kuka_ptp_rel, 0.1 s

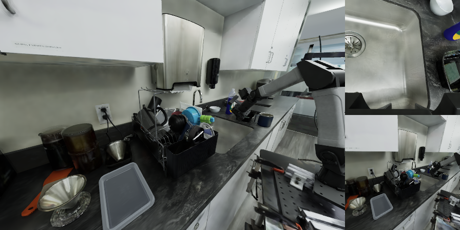R joints -27 112 77 -15 7 -34, 406 -260 92, 51 -40 -76, -6 -90 43, 42. Camera 126 618 410, 74 -57 -35, -61 -79 -1

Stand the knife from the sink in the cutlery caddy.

PTP_REL {A1 1.04, A2 0.03, A3 -0.75, A4 -0.74, A5 -0.66, A6 -2.48}
GRIP(43.3)
